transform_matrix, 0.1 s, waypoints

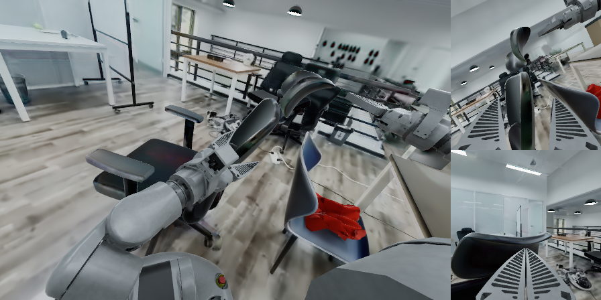R 299 -598 1086, 96 27 9, 27 -96 0, 0. L 269 -240 909, 58 -81 -1, -72 -51 -47, 100. Base. Head -22 35. Camera -115 4 1174, 76 -38 -53, -32 -93 19
right matrix: -0.085 0.271 0.959 0.299 -0.021 -0.963 0.270 -0.598 0.996 0.003 0.087 1.086; gripper: 0.000
left matrix: -0.378 -0.722 0.580 0.269 -0.279 -0.509 -0.814 -0.240 0.883 -0.469 -0.009 0.909; gripper: 0.100
base: 0.000 0.000 0.000
head: -0.385 0.613

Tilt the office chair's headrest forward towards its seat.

right matrix: -0.085 0.276 0.958 0.313 -0.031 -0.961 0.274 -0.593 0.996 -0.007 0.090 1.085
left matrix: -0.378 -0.718 0.584 0.279 -0.277 -0.514 -0.812 -0.250 0.883 -0.469 -0.005 0.908; gripper: 0.102
head: -0.384 0.611
